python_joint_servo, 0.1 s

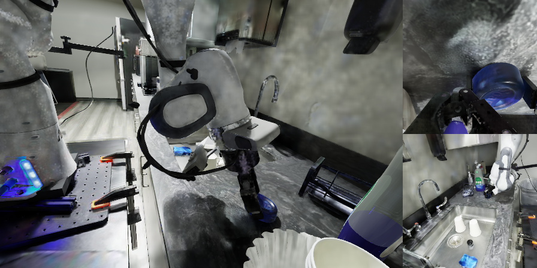R joints -6 26 -27 -146 -15 199 23, 469 -286 15, 35 -30 -89, 60 80 -3, 59. Camera 205 -476 299, 42 82 -39, 90 -41 11
arm.servo_j([-0.102, 0.456, -0.466, -2.550, -0.256, 3.472, 0.402])
arm.gripper.move(0.059)

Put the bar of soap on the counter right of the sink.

arm.servo_j([-0.103, 0.461, -0.462, -2.548, -0.257, 3.464, 0.404])
arm.gripper.move(0.080)
